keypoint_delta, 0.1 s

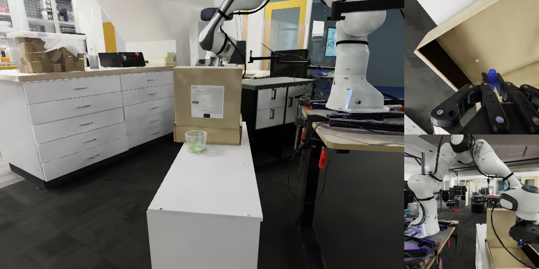R 16 233 1215, -19 93 -30, 79 -4 -61, 17. Camera 388, 0 31 95, 100 0 0

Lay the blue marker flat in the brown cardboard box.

R491589498506497492479500512
